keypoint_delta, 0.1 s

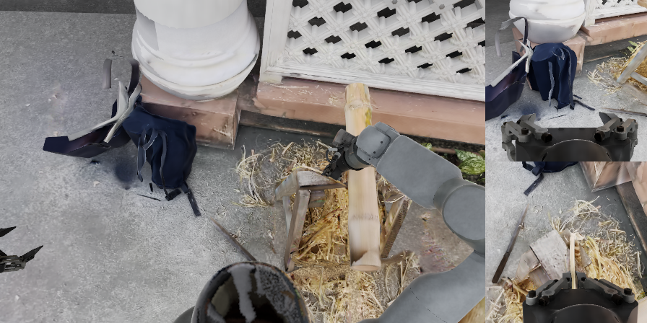R 261 1070 522, -23 95 20, 46 -7 88, 6. L -553 1005 299, 42 60 68, 85 -1 -52, 97. Camera 1551, 1 89 46, 100 -1 0

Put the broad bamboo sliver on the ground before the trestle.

R487480496504500503499501493
